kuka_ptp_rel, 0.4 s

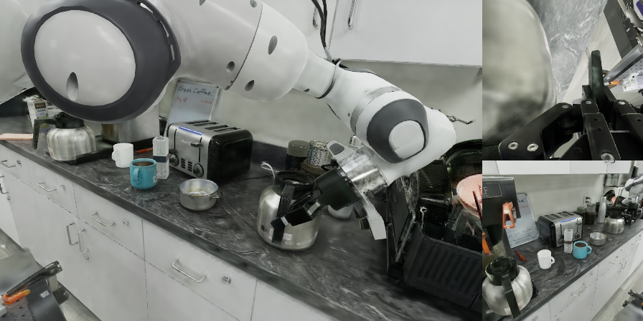R joints -33 58 -6 -50 22 64 -143, 527 -278 101, -37 60 -70, -92 -33 21, 14. Camera 121 -472 396, 74 57 -34, 63 -77 9

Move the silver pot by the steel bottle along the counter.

PTP_REL {A1 -0.04, A2 -0.26, A3 0.08, A4 -0.23, A5 -0.05, A6 0.04, A7 0.04}
GRIP(0.0)
